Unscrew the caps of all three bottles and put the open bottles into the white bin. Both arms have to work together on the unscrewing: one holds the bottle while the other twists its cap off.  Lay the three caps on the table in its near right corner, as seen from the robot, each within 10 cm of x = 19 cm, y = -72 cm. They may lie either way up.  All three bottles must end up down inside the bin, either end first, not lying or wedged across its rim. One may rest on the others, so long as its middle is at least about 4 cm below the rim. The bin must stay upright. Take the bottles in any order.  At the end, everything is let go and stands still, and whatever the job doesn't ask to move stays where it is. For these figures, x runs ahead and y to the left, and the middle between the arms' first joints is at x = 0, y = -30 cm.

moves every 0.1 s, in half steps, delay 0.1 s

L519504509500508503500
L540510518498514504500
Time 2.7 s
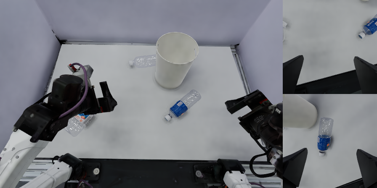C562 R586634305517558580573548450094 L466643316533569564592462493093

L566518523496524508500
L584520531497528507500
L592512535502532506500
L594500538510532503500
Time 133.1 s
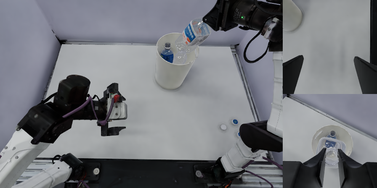C562 R552585364454534582587500549023 L487634301584551518506524403093

R479590535478506484500
R471612541471506481500
R479598535474504484500
R480594534478504486500
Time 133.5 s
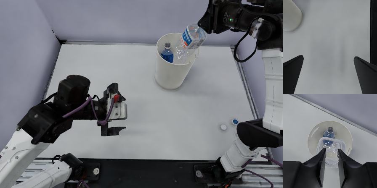C562 R550593368459542581589498546023 L487634301584551518506524403093

R483596527478504486500
R479602525477502485500
R477574519485500489500
R479576525486500491500
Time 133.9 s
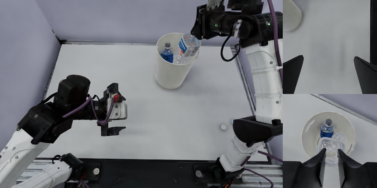C562 R549606372464553577590498544023 L487634301584551518506524403093

R480588527483500490500
R478602531480500490500
R476584525483500490500
R476592522484500492500
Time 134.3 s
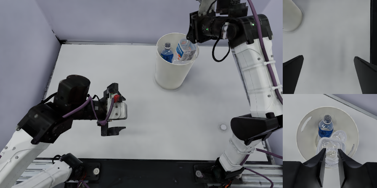C562 R547615376467559574590497543023 L487634301584551518506524403093

R479592518487500492500
R480602517487500492500
R483570515491502494500
R482562513
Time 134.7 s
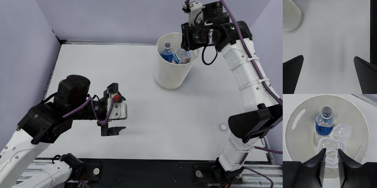C562 R546630378470567568591497542023 L487634301584551518506524403093

R482568513498502497500
R481588509493502497500
R485564503
R485540503
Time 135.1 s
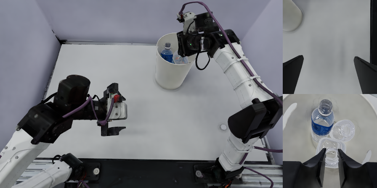C562 R545642380472570566591496542023 L487634301584551518506524403093

R488522501
R489504498
R489492495504500502516
R488490494501500502516
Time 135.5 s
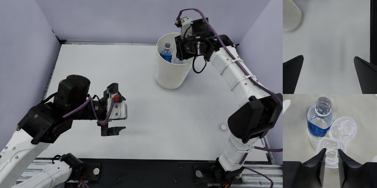C562 R545648381473570566591496542024 L487634301584551518506524403093

R490492493501500502512
R489494488
R492494489
R493494490
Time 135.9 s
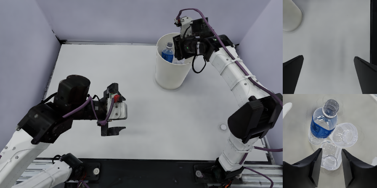C562 R544647382472569567591496542038 L487634301584551518506524403093

R503476480
R510460470
R520432443502502503500
R528410420507504507500
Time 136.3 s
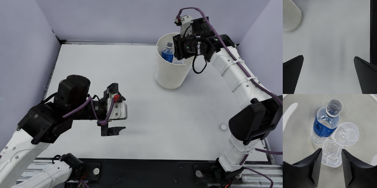C562 R544644379472568568591496542038 L487634301584551518506524403093

R535400398517504513500
R539406387523506518500
R532432405521506519540
R523450436520504518540
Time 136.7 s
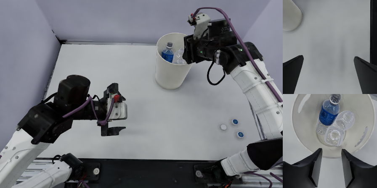C562 R549627362470559575592497540044 L487634301584551518506524403093

R510478480512502513540
R502506506503500508518
R499520518497500502513
R497522520
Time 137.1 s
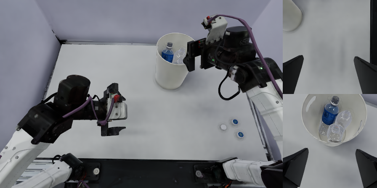C562 R551620355468550580593498538091 L487634301584551518506524403093

R499522518
R499522518
R497520517
R498518511
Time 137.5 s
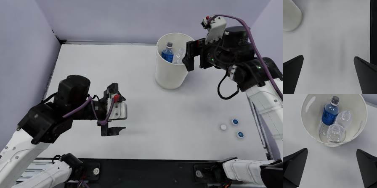C562 R551621356468551580593499538093 L487634301584551518506524403093

R499508506
hold
R500496500
R499496498
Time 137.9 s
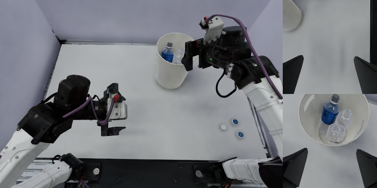C562 R551623357468552579593500538093 L487634301584551518506524403093

hold
hold
hold
hold
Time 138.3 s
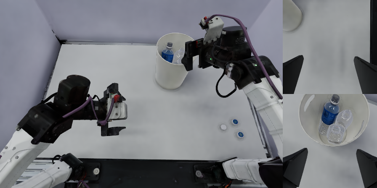C562 R551623357468552579593500538093 L487634301584551518506524403093

hold
hold
hold
hold
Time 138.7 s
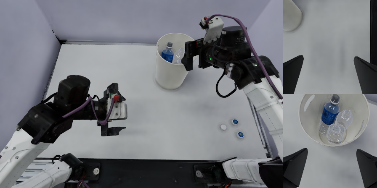C562 R551623357468552579593500538093 L487634301584551518506524403093

hold
hold
hold
hold
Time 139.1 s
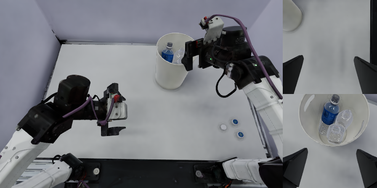C562 R551623357468552579593500538093 L487634301584551518506524403093

done
